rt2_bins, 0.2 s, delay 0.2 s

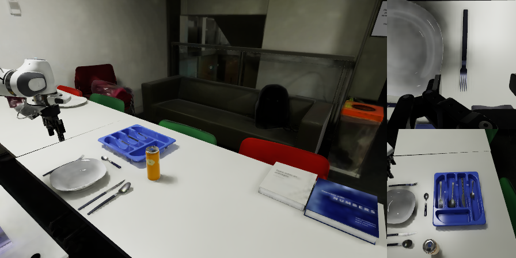R 385 162 153, 0 -1 -100, 0 100 -1, 87. Camera 9 -831 626, 75 51 -42, 57 -82 3

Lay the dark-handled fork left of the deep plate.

1 128 128 128 128 128 128 0
